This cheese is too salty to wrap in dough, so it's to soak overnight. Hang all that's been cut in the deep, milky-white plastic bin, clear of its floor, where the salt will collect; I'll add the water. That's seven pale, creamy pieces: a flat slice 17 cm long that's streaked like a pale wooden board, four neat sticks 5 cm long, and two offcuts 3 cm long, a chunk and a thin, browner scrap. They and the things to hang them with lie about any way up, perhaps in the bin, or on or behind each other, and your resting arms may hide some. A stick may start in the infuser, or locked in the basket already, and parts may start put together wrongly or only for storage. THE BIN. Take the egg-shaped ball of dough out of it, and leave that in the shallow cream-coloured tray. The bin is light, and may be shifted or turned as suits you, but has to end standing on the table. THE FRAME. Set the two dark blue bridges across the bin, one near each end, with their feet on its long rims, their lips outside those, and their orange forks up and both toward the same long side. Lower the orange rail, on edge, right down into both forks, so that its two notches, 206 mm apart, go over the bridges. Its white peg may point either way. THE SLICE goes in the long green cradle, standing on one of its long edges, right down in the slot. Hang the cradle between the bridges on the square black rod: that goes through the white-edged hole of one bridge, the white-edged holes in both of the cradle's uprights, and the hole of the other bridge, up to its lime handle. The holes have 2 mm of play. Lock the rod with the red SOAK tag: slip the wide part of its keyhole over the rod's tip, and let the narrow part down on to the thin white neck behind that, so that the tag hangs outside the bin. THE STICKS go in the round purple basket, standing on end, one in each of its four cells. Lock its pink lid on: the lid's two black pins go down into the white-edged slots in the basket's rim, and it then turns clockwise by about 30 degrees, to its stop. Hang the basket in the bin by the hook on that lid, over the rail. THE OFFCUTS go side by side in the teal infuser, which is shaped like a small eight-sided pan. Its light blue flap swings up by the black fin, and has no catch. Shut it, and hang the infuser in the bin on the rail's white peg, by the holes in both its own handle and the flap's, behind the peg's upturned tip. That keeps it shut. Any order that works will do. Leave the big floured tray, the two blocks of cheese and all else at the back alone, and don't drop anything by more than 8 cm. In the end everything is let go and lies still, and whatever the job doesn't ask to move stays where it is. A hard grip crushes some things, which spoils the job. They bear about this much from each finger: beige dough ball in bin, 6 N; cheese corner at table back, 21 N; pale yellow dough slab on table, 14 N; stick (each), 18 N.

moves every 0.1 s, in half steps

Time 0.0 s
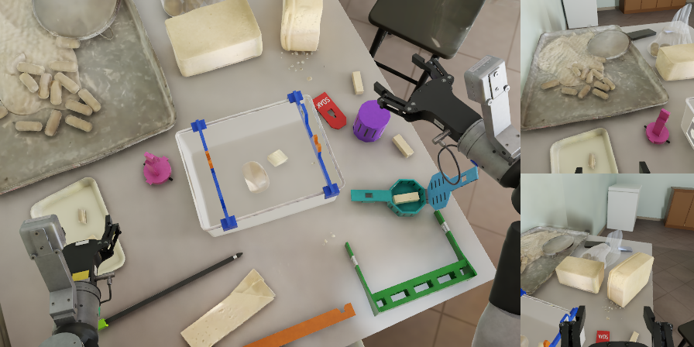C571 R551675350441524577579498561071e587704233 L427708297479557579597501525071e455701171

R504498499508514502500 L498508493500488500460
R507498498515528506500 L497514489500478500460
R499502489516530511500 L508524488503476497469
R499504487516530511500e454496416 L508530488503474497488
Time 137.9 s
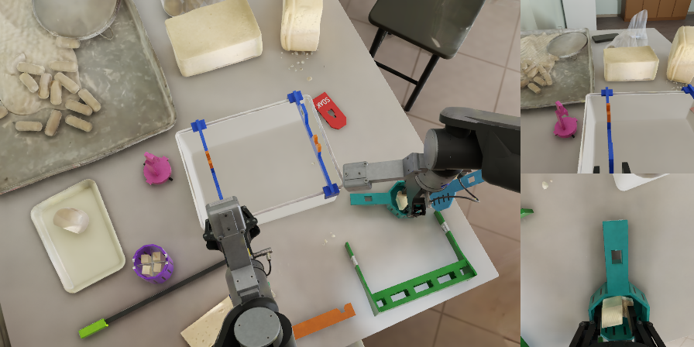C571 R570738316503600499505500600031e626631279 L483712306474553580595498532027e471704184

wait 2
R498468499
R498438499
R470420516502494501500
R444420528502488501500
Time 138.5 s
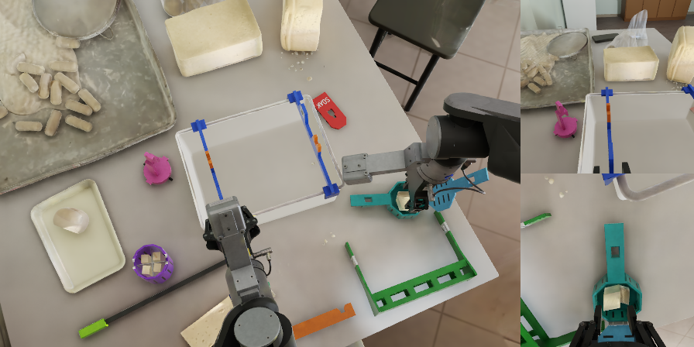C571 R566727316503600498502502600030e625628279 L483712306474553580595498532027e471704184

R422418538504482501500
R417420543504482501500
R412428543504480501500
R409434542503480503500
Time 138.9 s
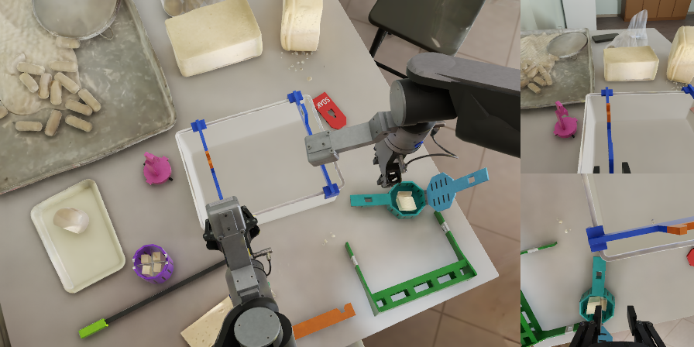C571 R552714323503600499491501600030e616622287 L483712306474553580595498532027e471704184

R419452537502482501500
R428468533502484501500e428466531
R436478527502486501500e435468525
R462484522502490499500
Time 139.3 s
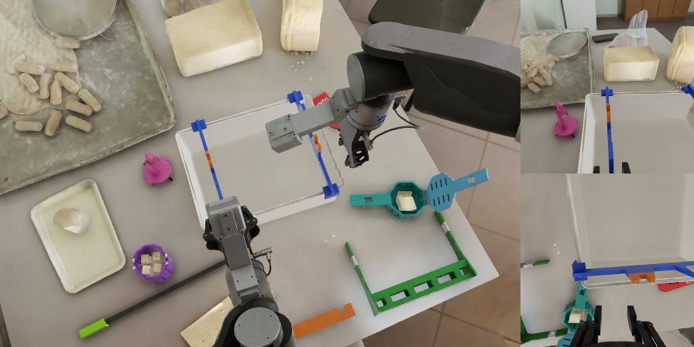C571 R535706329501600500478500598030e601615293 L483712306474553580595498532027e471704184

R468490518501492498500
R470494516500494500500
R469496512500494500500
R474496509500494500500
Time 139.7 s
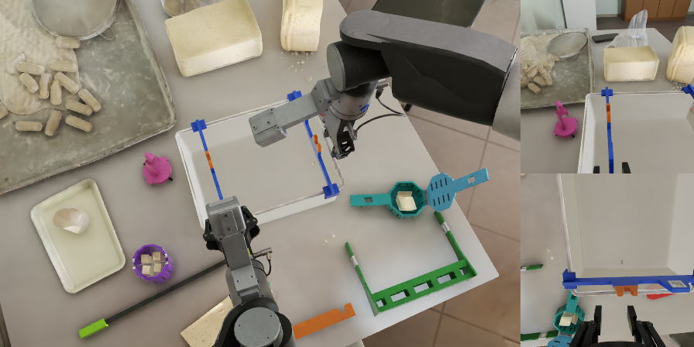C571 R530705332502600500474500597030e596614295 L483712306474553580595498532027e471704184

R479498508e470482504
R483498508500496500500e475482501
R491496510
R491496508501498498500
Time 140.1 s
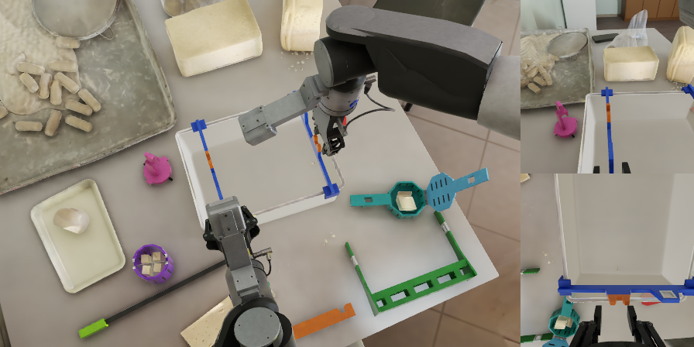C571 R526705333501600500471500596030e591612296 L483712306474553580595498532027e471704184

R490498507500496500500
R490498507
R493500504
R496500501e490490499
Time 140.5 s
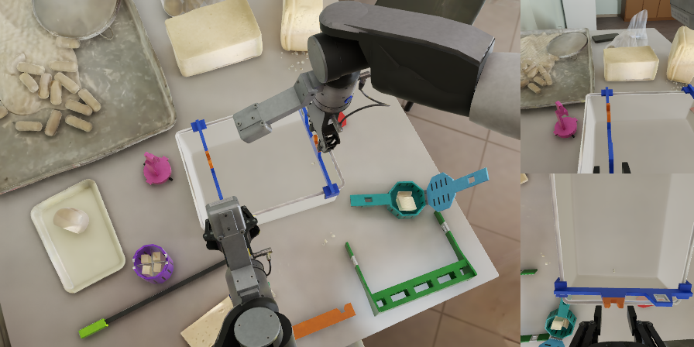C571 R524704334501600500469501595030e589611296 L483712306474553580595498532027e471704184

R500500500e492490498
R505498504
R503498503
hold
hold
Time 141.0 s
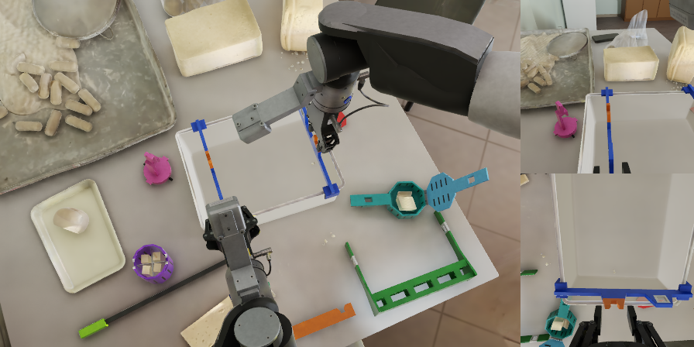C571 R524704334501600500469500595030e588610296 L483712306474553580595498532027e471704185

R502512501501500498516 L496508513
R502522501500500500516 L493516523
R502526499500500500511 L491516524
R502520499 L492510521
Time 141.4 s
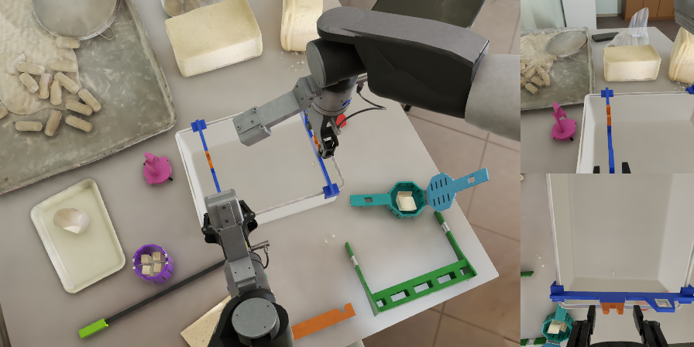C571 R524707335501600501469500595046e588612297 L482715310474553580595499532027e470704187

R501516498 L493508517e477498521
R501516498 L496508513e474498519
R501514498 L494506513
R501512498 L497506512
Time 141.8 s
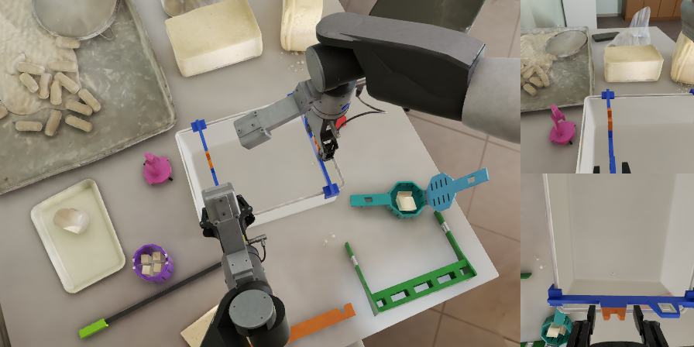C571 R524710335501600501469500595046e587613297 L481716312474553580595498532027e467704190

R501512498 L497506512
R501512498 L496506513
R501508498 L498504508
R500504500 Le490498507
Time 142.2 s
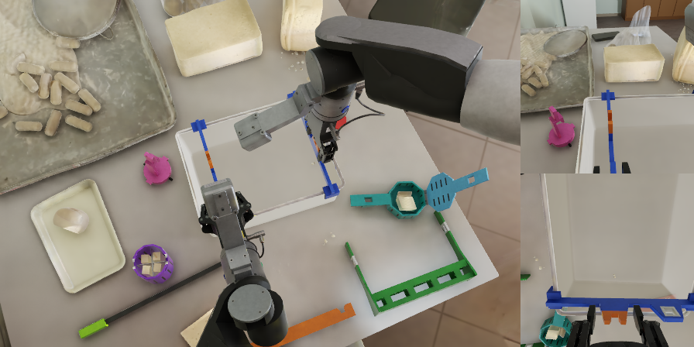C571 R524711334501600501469500595046e587614297 L480717314474553580595498532027e466704191

Le488498505
hold
hold
hold
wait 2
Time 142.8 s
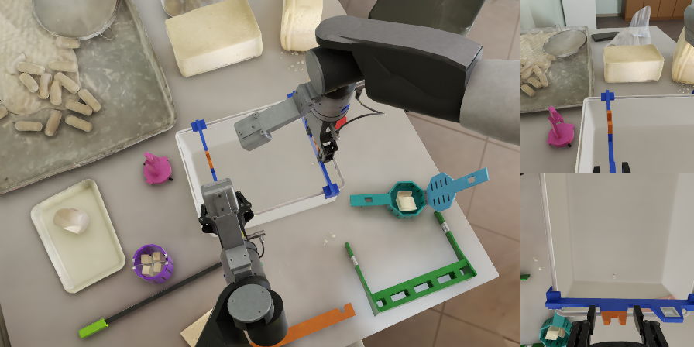C571 R524712335501600500469500595046e587614297 L480717314474553580595498532027e465704192

R500502500500500500460 L500500500500500500474
R500502500500500500460 L500500500500500500474
R501500498500500500466 L500500500500500500485
R500500500500500500468
